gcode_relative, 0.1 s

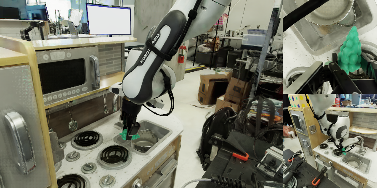R 676 -62 76, 15 2 -99, -89 44 -12, 40. Camera 233 397 496, 59 -72 -36, -76 -65 4

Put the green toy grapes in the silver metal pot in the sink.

G91 G1 X0.8 Y-11.1 Z-0.6 A0.5 B0.6 C-1.8 S0.0
